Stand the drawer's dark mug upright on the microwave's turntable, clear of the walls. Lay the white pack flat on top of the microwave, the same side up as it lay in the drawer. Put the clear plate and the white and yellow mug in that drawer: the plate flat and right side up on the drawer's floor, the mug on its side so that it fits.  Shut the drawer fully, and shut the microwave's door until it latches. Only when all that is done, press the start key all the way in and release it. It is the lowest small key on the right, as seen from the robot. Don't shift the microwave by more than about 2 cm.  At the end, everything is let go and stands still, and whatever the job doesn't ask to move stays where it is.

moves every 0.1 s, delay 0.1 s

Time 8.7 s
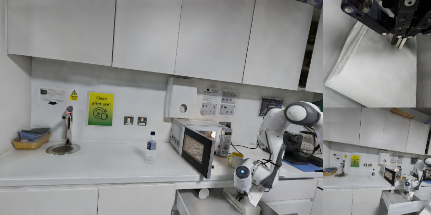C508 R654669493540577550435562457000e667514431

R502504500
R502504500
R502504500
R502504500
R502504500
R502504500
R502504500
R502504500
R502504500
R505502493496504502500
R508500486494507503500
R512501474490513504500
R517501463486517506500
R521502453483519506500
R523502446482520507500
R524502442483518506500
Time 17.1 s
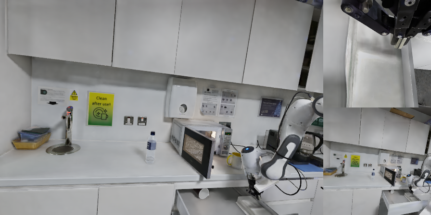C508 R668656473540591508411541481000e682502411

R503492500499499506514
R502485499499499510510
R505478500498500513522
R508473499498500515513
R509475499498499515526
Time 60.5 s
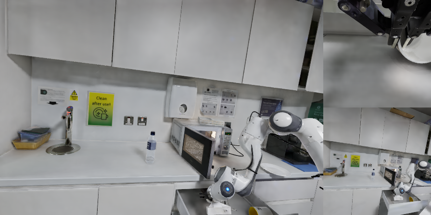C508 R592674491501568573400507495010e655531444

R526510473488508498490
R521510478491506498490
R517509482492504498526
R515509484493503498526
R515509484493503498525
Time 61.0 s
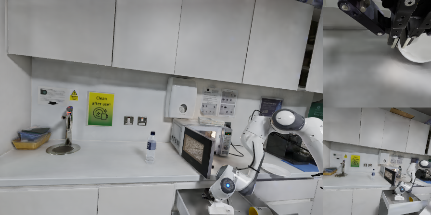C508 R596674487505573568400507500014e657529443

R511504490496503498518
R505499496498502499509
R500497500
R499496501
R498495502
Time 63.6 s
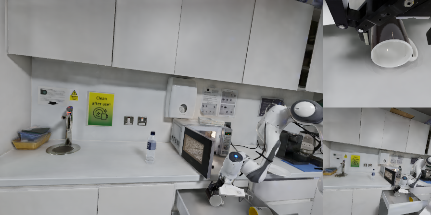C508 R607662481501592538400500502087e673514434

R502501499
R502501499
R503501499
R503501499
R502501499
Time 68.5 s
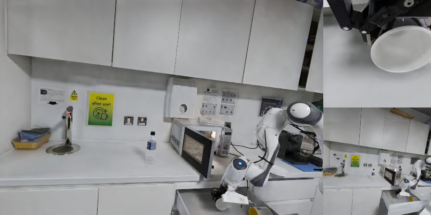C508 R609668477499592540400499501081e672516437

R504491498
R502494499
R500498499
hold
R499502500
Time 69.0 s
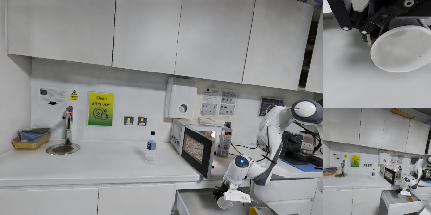C508 R611665476499592540400499500081e674513434

R499503500
R498503501
R498503501
R498503501
R498503501
R498503501
R498502501
R498502501
R498501502
R499501502
hold
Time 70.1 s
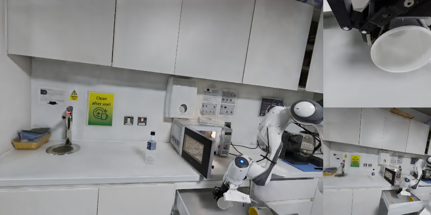C508 R611666476499592539400499500081e674514434

hold
hold
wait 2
R503492498503495498490
R504484496505491495490
R507470491509483492490
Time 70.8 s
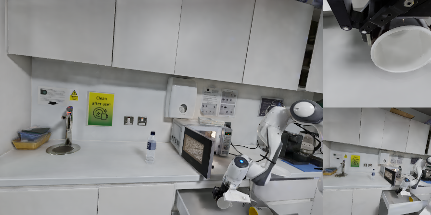C508 R610666476499592539400500498081e674513433

R511455487514476488490
R515444483518471486490
R519436482521469484490
R521433486522468483490
R521432489522468483490
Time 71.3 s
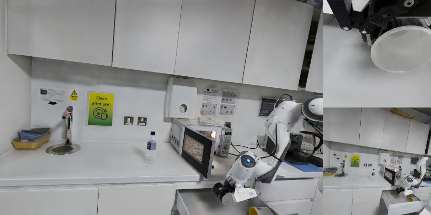C508 R611653472497587550407516468081e675506419

R518433500521468482490
R515434508520469481490
R510437520519470479490
R506439529518471478490
R502443539516472477490
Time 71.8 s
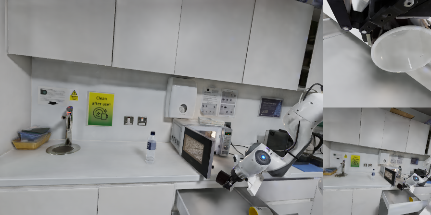C508 R613632476492575566435546440081e680500392

R498446545515472476490
R493449554514473475490
R488450562514473474490
R485453568513473473490
R482456573512473473490
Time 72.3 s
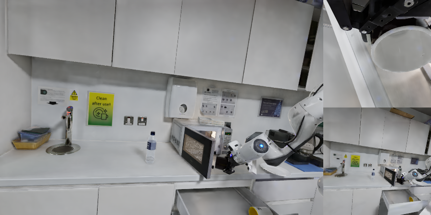C508 R613612494491564576478573435081e682500387

R479461576511473472490
R477464578511474472490
R476467578511474472490
R475469577511475471490
R476471574512475471490
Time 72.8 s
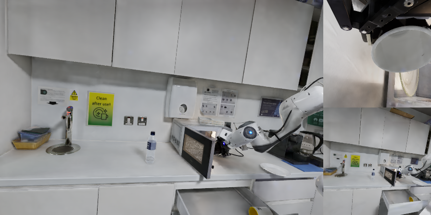C508 R608596520488557581527581448081e681500400

R476472571512475471490
R477476566513476471490
R478479561513477470490
R479485552513478470490
R481489545513479469490
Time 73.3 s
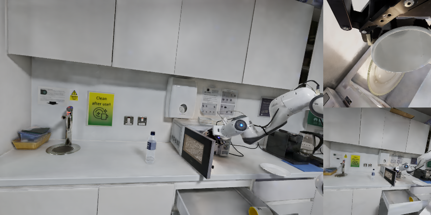C508 R603587543484551585570566473081e681504417

R484496532513480469490
R486502522513481468490
R487508511513482468490
R488511504514482467490
R487512509513484470490
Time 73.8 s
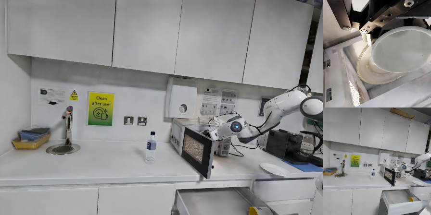C508 R601590552483547587595531502081e680508426

R487512517512486474490
R487510527510490482490
R485507536507493488490
R483505541505495494490
R482503543504497497490
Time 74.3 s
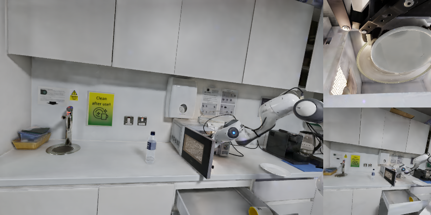C508 R600596558484543589598502517081e678512433

R480503544503498500490
R479503543503498501490
R479503543502498501490
R478503542502498502490
R478504541501498502490
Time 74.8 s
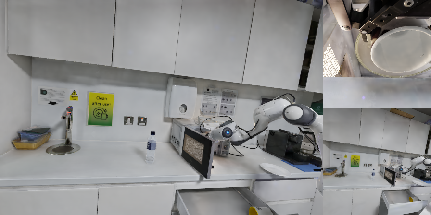C508 R598599572484542589598498518081e677520444

R478505540501498503490
R480507532
R482509525
R484511517
R485512511e486518510
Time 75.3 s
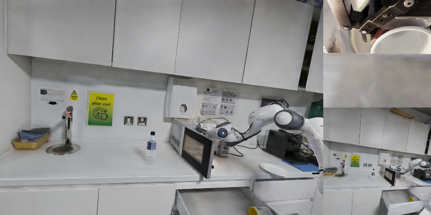C508 R595603584484541590598498519081e675529452

R485511508e487515507
R486510506
R486504504501499503490
R488501502501499503490
R489501501501499503514
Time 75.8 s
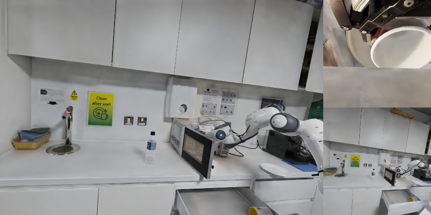C508 R594607587484542590598497519081e673533455

R490501500500499503507
R490501500500499503507
R490501499
R492503499
R494504499
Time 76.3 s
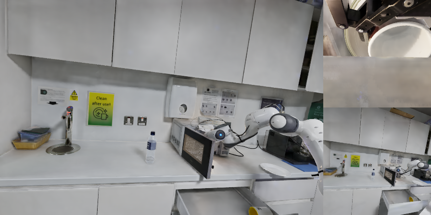C508 R593606587483541590598498519087e672534455

R496503499
R498502499
hold
hold
hold
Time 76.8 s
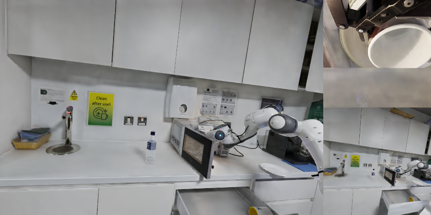C508 R591607587482541589598500520087e671535455

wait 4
R503499493
R506498487
R509496476
R511493465
R516487447
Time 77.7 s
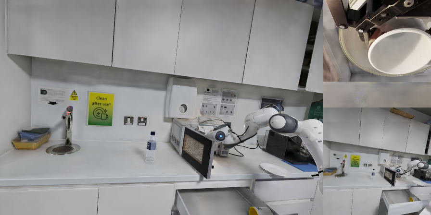C508 R591608585481541589598501521087e671533454

R520481432
R522469428501502500500
R524459428501503501500
R519441445501503505500
R515428461501503509500
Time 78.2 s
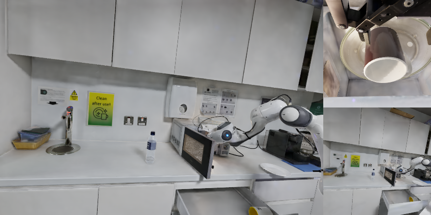C508 R591600567477541588597504523087e674520442

R507418474499503513500
R501414481497503516500
R488422475497506519486
R476429468497508520486
R465449458497512519474
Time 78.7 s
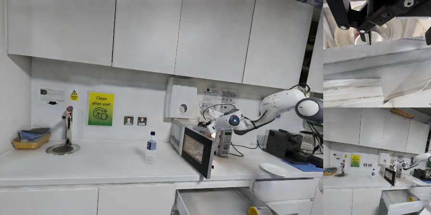C508 R588568558471535589595525521080e677509427

R461465452496515518483
R463483449496518515470
R466495448496519513478
R471503448496520512472
R474507449496521511481
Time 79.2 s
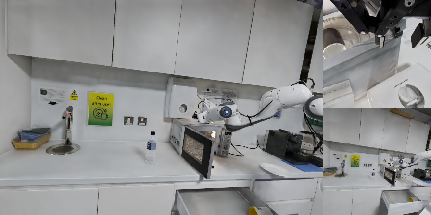C508 R568553542476531592587548506045e674506419

R475512449496522510469
R473517450495522510475
R474527452495523508472
R475536455495524506482
R488550466495523501489
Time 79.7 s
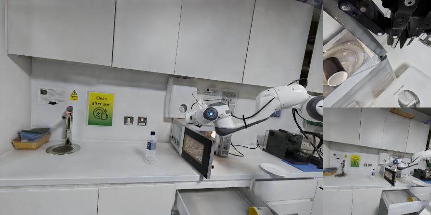C508 R555555521494530595578561485006e666508416

R498562475495522496500
R511559487495519493500e466524514
R518552494496516493500e474519510
R527533500497512494500
R533516502497509495500
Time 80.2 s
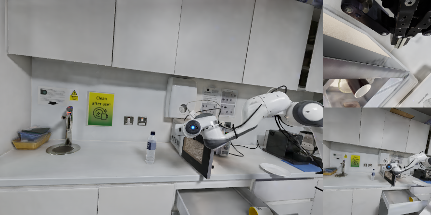C508 R552574513514531594574560469000e654515421

R548506499498507495500
R563503494499506495500
R579503492500506494500
R589502493501505493500
R598503500501506493500
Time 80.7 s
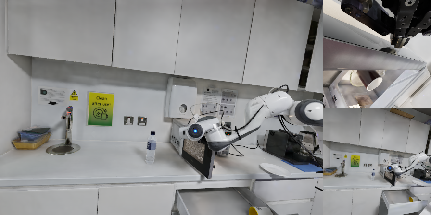C508 R564576515520530593574558465000e658513419

R602504507501506493500
R602504517501506493500
R599504524501505493500
R593504533502505493500
R586503540503504493500
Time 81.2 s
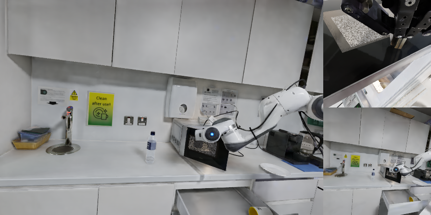C508 R594577523527527593575555463000e670505411

R577504548502504493500
R569505554502503493500
R558505558502503494500
R549507560501503494500
R535508551501503495500
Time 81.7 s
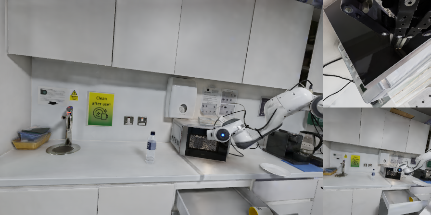C508 R619577544531521593577552462000e675504413

R523508543500502496500
R514507535500502497500
R511506531500502497500
R509505525499502497500
R508504521499502497500
